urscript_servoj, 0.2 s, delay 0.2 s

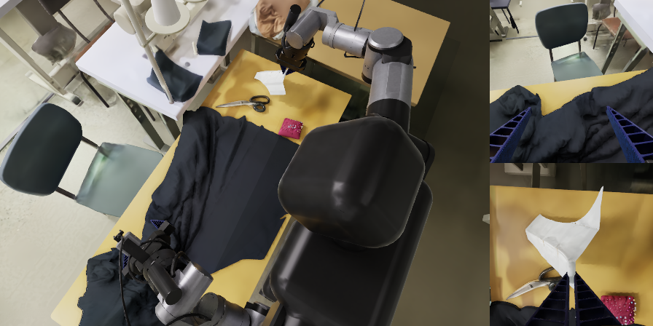R joints -31 -83 33 -67 -85 63 -16, 364 -593 147, 18 -18 -97, -98 -14 -16, 8. L joints -9 9 8 -139 15 85 91, 442 223 254, 82 -12 -57, -14 -99 2, 103. Camera 139 137 1059, 18 -31 -94, -87 -50 0
servoj([-0.5386, -1.4506, 0.5816, -1.1730, -1.4791, 1.0960, -0.2764]) # right
rq_move(234) # right
servoj([-0.1571, 0.1549, 0.1441, -2.4181, 0.2662, 1.4757, 1.5921]) # left
rq_move(0) # left

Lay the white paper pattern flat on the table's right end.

servoj([-0.3700, -1.3496, 0.5965, -1.0601, -1.5681, 1.0045, -0.3299]) # right
rq_move(255) # right
